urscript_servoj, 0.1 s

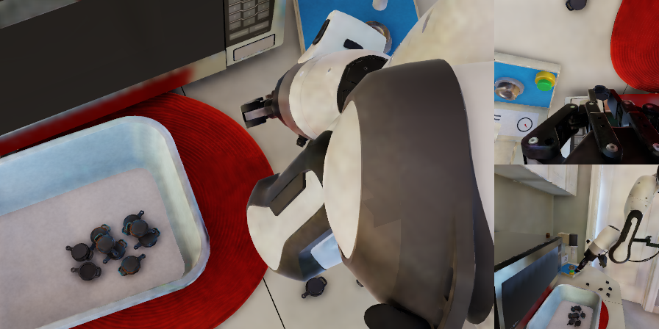R joints -21 46 4 -120 -25 200 3, 663 -117 111, 56 2 -83, -5 100 -1, 22. Camera 162 90 954, 45 -14 -88, -31 -95 0
servoj([-0.3668, 0.8042, 0.0754, -2.0864, -0.4440, 3.4948, 0.0534])
rq_move(192)

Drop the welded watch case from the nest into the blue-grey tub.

servoj([-0.2615, 0.7053, 0.0307, -2.2190, -0.3739, 3.5271, 0.0725])
rq_move(221)
